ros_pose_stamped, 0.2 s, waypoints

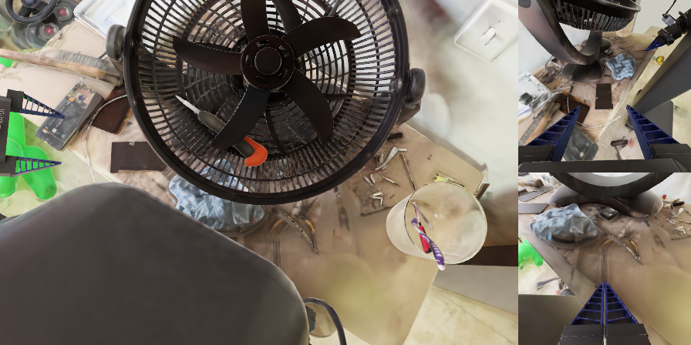R 128 -116 25, 64 42 -64, 55 -83 0, 4. L 162 380 156, 42 -73 -53, -87 -50 0, 89. Camera 150 -57 868, 19 10 -98, 48 -88 0
right_pose: {position: {x: 0.1278, y: -0.1158, z: 0.0249}, orientation: {x: -0.868, y: -0.261, z: -0.405, w: 0.121}}
right_gripper: {position: 0.0043}
left_pose: {position: {x: 0.1623, y: 0.3804, z: 0.1557}, orientation: {x: 0.757, y: -0.439, z: 0.421, w: 0.241}}
left_gripper: {position: 0.0891}

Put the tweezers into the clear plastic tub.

right_pose: {position: {x: 0.1599, y: -0.1437, z: 0.0523}, orientation: {x: -0.865, y: -0.304, z: -0.379, w: 0.127}}
right_gripper: {position: 0.0000}
left_pose: {position: {x: 0.1622, y: 0.3805, z: 0.1556}, orientation: {x: 0.756, y: -0.439, z: 0.421, w: 0.242}}
left_gripper: {position: 0.0899}
